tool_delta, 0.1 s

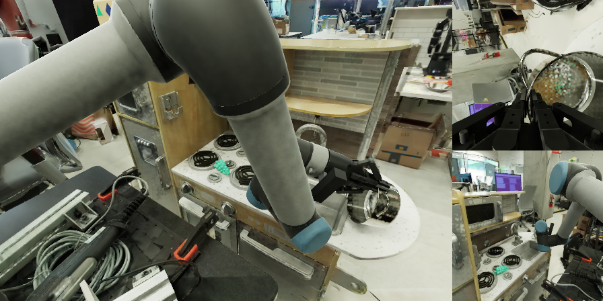R 347 372 395, 92 36 -17, -32 92 23, 5. Camera 514, -3 54 84, 100 5 0

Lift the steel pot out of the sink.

R512503513516499501495
